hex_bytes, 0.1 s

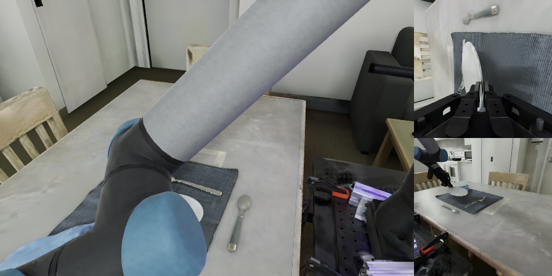R -98 417 313, 21 62 76, -16 79 -59, 5. Camera 507, 0 56 83, 100 0 0

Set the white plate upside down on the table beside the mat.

8008008007FE8067FCFFF
